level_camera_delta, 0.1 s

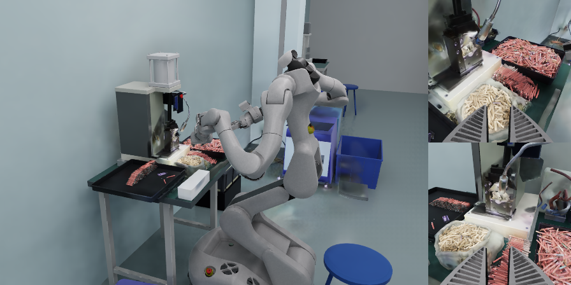R 46 663 1999, -88 47 1, 0 -1 100, 30. L -85 664 1795, -18 59 79, 97 0 22, 30. Camera 825, 0 34 94, 100 0 0

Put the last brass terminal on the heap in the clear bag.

done
